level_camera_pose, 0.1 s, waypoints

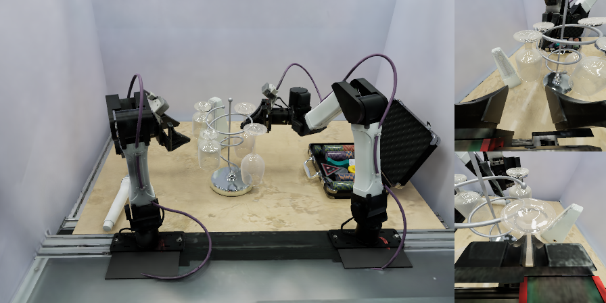R 65 580 1102, -100 2 6, 6 -14 99, 11. L -147 579 1054, 87 0 50, 49 17 -86, 87. Camera 761, 1 53 85, 100 -1 0
R516645526400502506506486599011 L463645514587500550549517414087

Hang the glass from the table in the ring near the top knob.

R516646526400502506505487599034 L463645513587500550549518415088
